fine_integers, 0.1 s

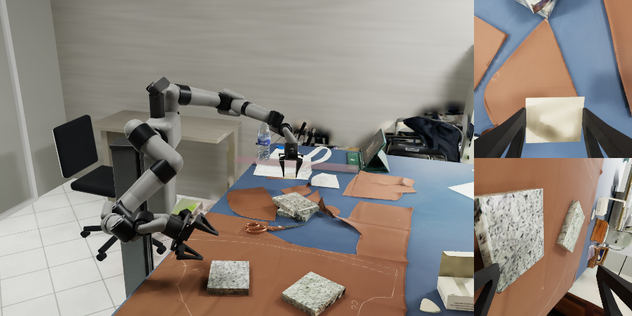R 301 -566 112, 86 6 -50, 50 3 86, 90. L 559 77 76, -2 -30 -95, -100 -2 2, 49. Base. Camera 477 -1691 793, -7 94 -34, 100 8 0
30133,-56590,11163,15395,16488,9510,9000,55900,7725,7562,20777,-20232,2921,4868,0,0,0

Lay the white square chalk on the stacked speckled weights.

30130,-56589,11160,15386,16495,9499,9000,56002,5973,7850,20757,-20226,2935,4440,0,0,-15
